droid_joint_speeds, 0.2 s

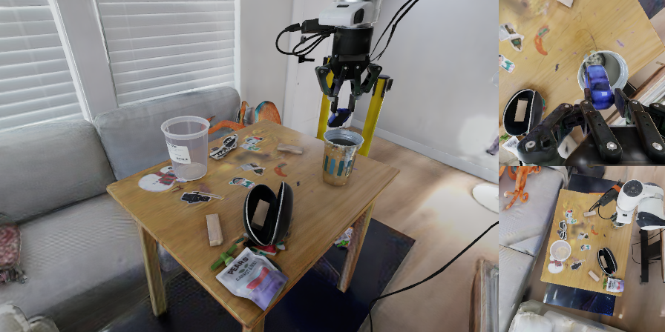R joints -15 -5 9 -102 0 94 -133, 517 -48 202, -4 0 -100, -78 -63 3, 37. Camera 335 586 436, 48 -70 -53, -82 -57 1

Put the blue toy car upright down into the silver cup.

[-0.09, 0.11, -0.09, 0.16, 0.21, -0.37, -0.16, 0.74]
